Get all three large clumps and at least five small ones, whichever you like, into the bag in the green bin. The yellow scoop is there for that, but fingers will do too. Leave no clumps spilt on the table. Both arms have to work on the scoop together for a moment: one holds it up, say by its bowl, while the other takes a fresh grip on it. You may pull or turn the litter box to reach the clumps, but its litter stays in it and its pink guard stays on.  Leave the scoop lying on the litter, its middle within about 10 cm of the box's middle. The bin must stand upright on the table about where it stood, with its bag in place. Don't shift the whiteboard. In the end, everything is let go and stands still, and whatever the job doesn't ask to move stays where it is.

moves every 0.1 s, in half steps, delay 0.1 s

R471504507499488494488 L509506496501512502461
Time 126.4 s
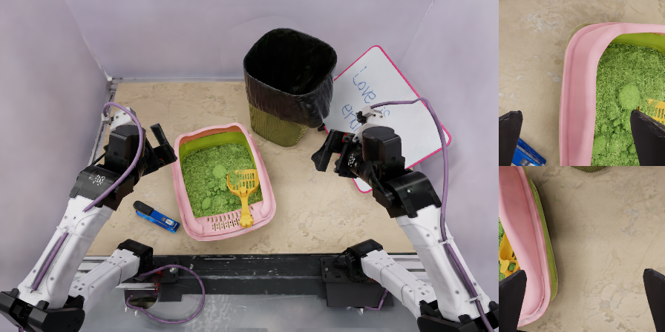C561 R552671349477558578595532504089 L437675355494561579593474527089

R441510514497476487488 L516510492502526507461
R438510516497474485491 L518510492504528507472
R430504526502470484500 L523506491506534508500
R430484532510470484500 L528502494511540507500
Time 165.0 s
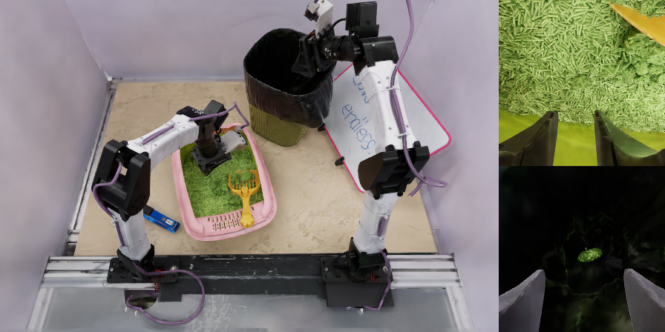C561 R534651416435548558567501574059 L466718365511599506546500411030

L495570497497494505500
L493570494495496505500
L494558492495496505500
L494548492495496505500
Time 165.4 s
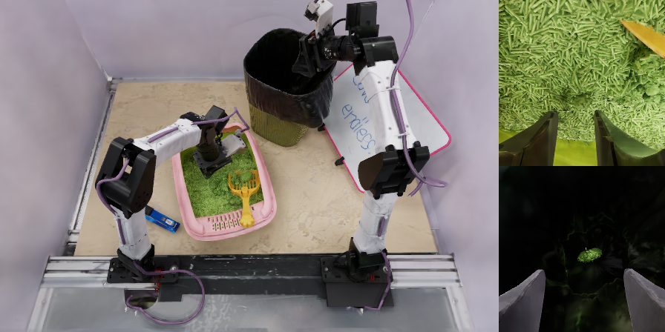C561 R534651416435548558567501574059 L466724366511599507547501412030

L492540490495496505500
L492536490492496506500
L491536487492496506500
L491534486492496506500
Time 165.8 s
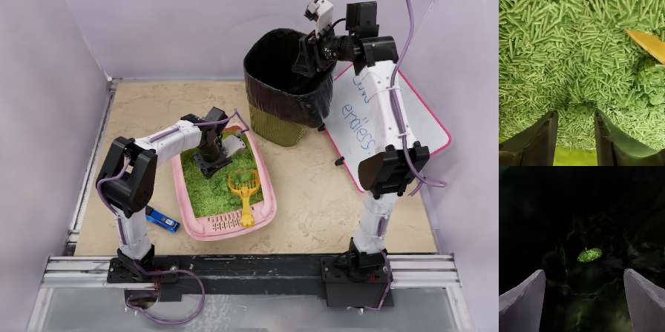C561 R534651416435548558567501574059 L466725366512599508547501412030

L491532487492496506500
L491530486492498506500
L492520490493498504469
L497508495497500503469
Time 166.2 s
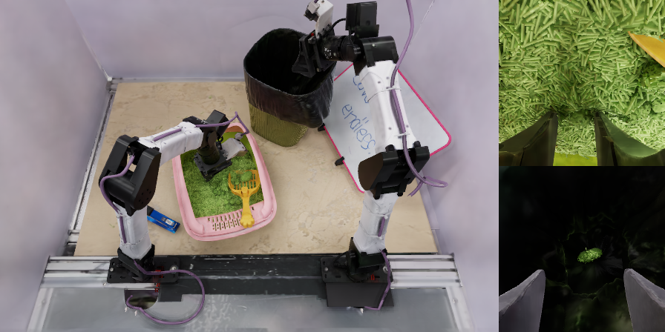C561 R534651416435548558567501574059 L466729365510599506548500412030

L497508495498500501480
L497508497500502502487
L497480497500502502487
L499454498500500502487
L530434489506494493490
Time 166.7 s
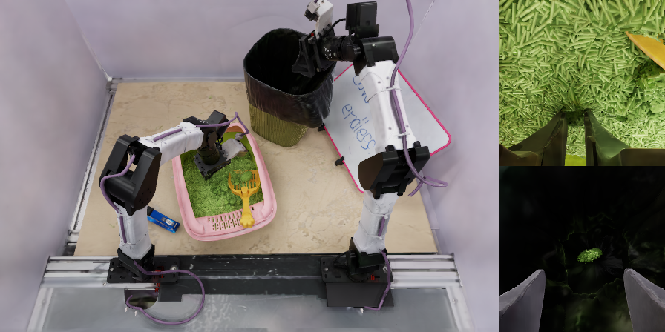C561 R534651416435548558567501574059 L466729365510599505549499413014

L562414484513488482490
L592402479521482472490
L613386476527480463490
L621382478529476458490
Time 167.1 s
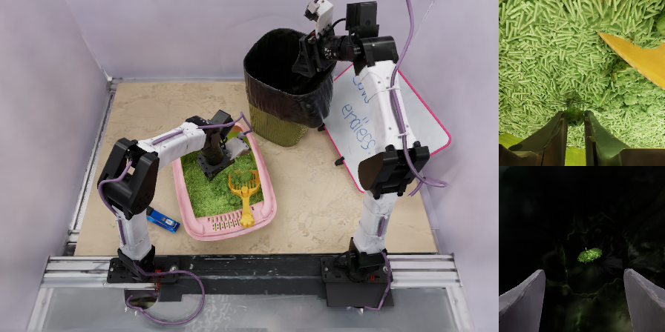C561 R534651416435548558567501574059 L470724362510599507553501415014

L631382485532474452490
L595408490524480463490
L562434501515486473490
L533452510511490482490
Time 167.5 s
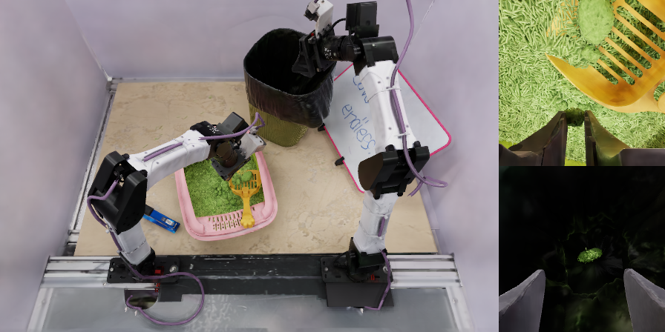C561 R534651416435548558567501574059 L485713357523595519560501420014

L519456513510494484490
L517456514512496486490
L517456514512498486490
L516458512511498488490
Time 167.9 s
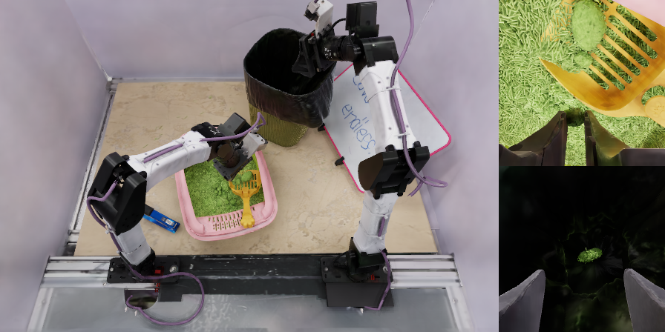C561 R534651416435548558567501574059 L487712357525595520563500422014

L514466512509500490490
L511480507506500493490
L504494501
L500504498
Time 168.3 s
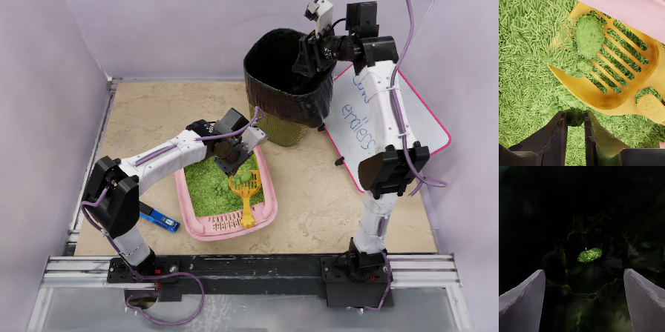C561 R534651416435548558567501574059 L488707359529592526564501423014

L499506496
L499506496
L499506496
L499506498
L499506498
L499506498
L499506498
L499506498
L512532501
L524560504
L524578504
L518590502495500505490
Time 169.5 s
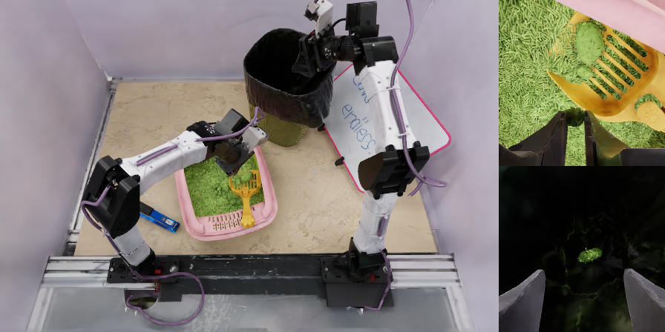C561 R534651416435548558567501574059 L489708359531591526564501423014

L513572499
L510548502
L508528502
L506520499
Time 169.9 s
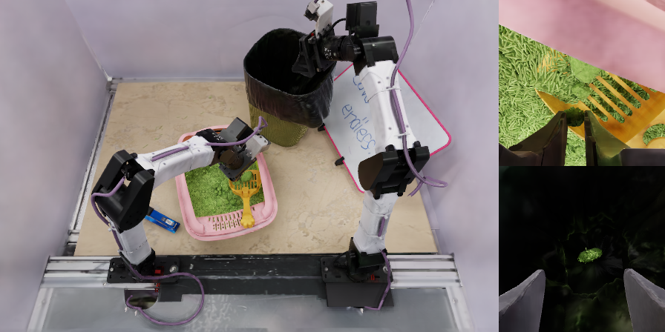C561 R534651416435548558567501574059 L491718360530592525563500423014

L503520497500500502514
L499522494497500503509
L498522491497500505508
L498520491497500505500
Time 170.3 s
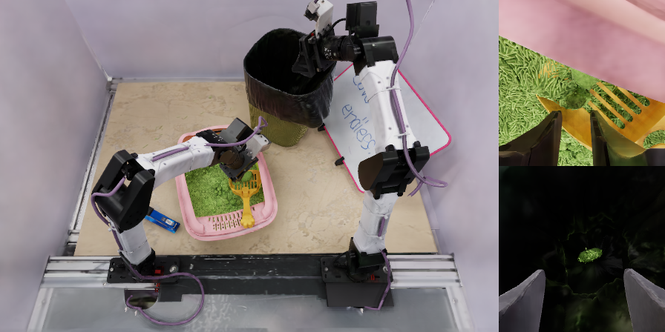C561 R534651416435548558567501574059 L492718361531591526564500423024

L498518493
L497514495
L496508499
L494476499
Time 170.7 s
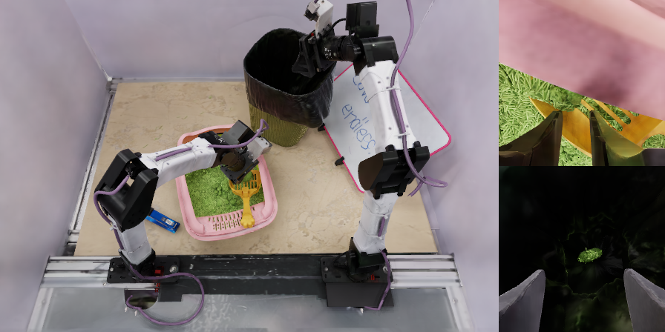C561 R534651416435548558567501574059 L492721359530592524563500422023

L493448496
L472426471491488504500
L455406450484478506500
L437392427477468509500
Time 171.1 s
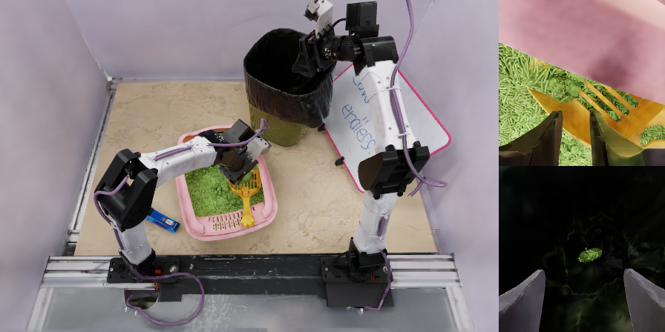C561 R534651416435548558567501574059 L490719357527594521565499424023

L426390414472464512500
L442416434477472509500
L458448455484482508500
L473470475490490506500
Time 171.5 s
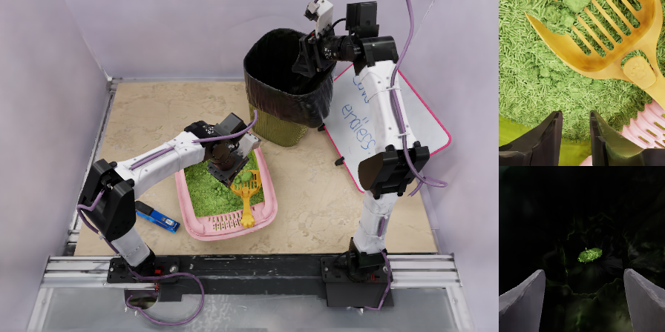C561 R534651416435548558567501574059 L483706349521597515575494434023

L483476486495494503500
L491476496
L494474499
L496476501
